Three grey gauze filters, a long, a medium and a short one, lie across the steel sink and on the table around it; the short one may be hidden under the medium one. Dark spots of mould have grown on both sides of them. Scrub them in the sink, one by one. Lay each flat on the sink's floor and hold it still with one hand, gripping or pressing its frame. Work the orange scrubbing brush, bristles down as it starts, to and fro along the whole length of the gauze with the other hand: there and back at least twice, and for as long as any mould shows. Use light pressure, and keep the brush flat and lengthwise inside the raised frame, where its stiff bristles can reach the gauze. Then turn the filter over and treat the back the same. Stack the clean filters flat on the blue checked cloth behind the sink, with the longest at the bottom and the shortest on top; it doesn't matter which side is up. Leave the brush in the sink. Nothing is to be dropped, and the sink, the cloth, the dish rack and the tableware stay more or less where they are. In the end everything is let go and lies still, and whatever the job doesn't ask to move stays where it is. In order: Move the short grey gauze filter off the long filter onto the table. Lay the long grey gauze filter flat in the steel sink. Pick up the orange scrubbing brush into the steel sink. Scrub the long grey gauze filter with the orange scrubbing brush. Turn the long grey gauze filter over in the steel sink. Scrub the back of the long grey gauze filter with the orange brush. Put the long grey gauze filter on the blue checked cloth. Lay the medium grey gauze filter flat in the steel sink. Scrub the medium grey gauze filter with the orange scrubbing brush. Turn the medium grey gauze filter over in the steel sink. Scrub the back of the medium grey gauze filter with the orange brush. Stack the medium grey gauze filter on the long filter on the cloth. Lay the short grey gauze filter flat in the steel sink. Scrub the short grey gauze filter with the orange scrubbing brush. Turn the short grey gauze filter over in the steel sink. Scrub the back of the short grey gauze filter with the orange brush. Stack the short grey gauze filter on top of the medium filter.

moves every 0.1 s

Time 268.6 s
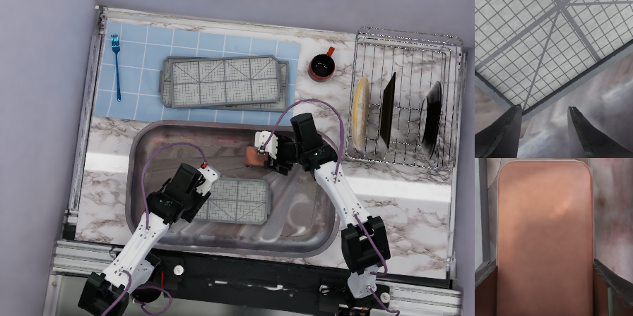C583 R516858298422563501507508599052 L467858261530594516575486436031

R500527504503496505490 L541496490517542479500
R498521505504497505490 L542494489517542478500
R497515508505497505490 L542493489517542478500
R497510509505497505490 L542493488517542477500
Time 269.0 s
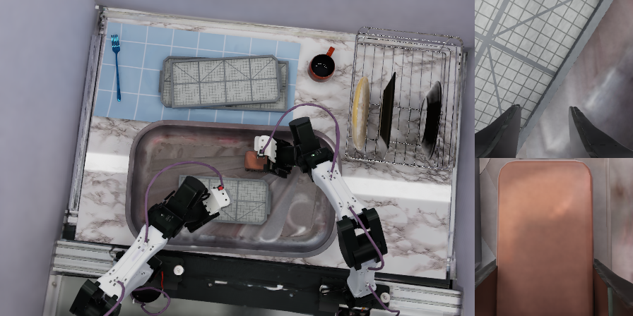C583 R516867297422563499506509599052 L476859255549586511543487411032

R497508509505498505490 L543492487517543477500
R499507506504498504518 L540491488516539478500
R500506503503498504518 L538490489515536479500
R501504502502499503517 L529489495511525483500
